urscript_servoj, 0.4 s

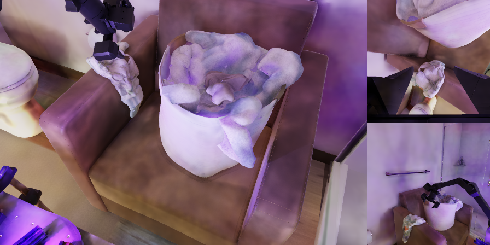R joints 2 130 108 -40 10 77, 548 -9 71, 46 -16 -88, -88 -25 -41, 85. Camera -29 -418 502, 61 23 -76, 35 -94 0
servoj([0.0359, 2.2641, 1.8772, -0.7060, 0.1735, 1.3462])
rq_move(2)

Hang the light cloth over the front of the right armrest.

servoj([0.1694, 2.2916, 1.8265, -0.6565, 0.2093, 1.7238])
rq_move(0)
